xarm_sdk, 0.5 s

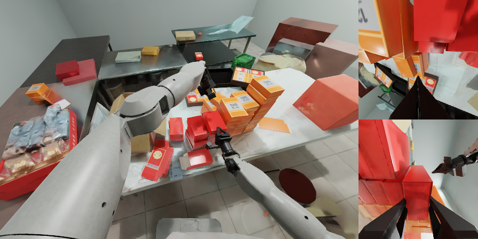R 587 -159 268, 98 20 -3, 3 -1 100, 40. L 798 -123 354, 9 -40 -91, -21 89 -41, 0. Base. Camera 158 62 895, 63 1 -77, 1 -100 -1
right.set_servo_cartesian([586.9, -158.7, 267.6, 91.6, -0.8, 101.4])
right.set_gripper_position(378)
left.set_servo_cartesian([797.7, -122.7, 353.5, -155.7, -0.3, -166.9])
left.set_gripper_position(0)
base.move(0.0, 0.0, 0.0)

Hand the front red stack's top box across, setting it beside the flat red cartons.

right.set_servo_cartesian([587.9, -157.3, 271.7, 91.0, -0.8, 101.5])
right.set_gripper_position(235)
left.set_servo_cartesian([798.6, -124.0, 355.3, -155.5, -0.4, -166.8])
